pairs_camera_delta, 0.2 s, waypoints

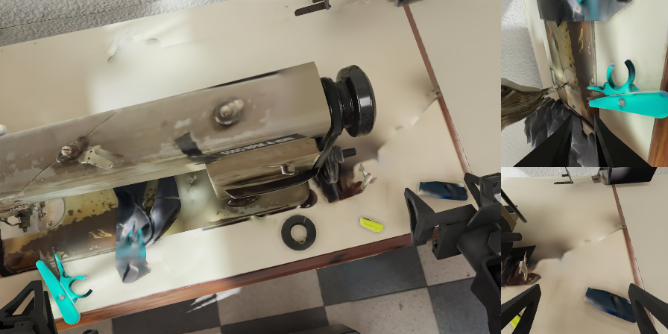R 273 31 617, -22 -65 73, 97 -23 8, 90. L -296 176 595, -11 -63 77, 4 77 63, 22. Camera 677, 0 -25 -97

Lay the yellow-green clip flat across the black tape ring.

R: position x=-7 y=+13 z=+1 rotation rx=-0.9 ry=-1.1 rz=-9.0 grip=+1 | L: position x=+0 y=+0 z=+0 grip=+1
